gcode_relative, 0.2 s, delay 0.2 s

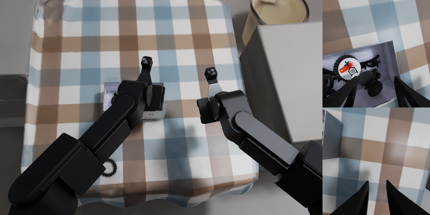R 551 -197 107, 30 5 -95, 17 -98 0, 28. L 612 -34 73, 31 -28 -91, -26 -94 21, 58. Camera 224 24 916, 39 -10 -92, -8 -99 7

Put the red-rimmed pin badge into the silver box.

T1 G91 G1 X0.0 Y0.0 Z0.0 A0.0 B0.0 C0.0 S28.9
T2 G91 G1 X-25.6 Y48.6 Z0.3 A4.6 B0.5 C-5.0 S67.3
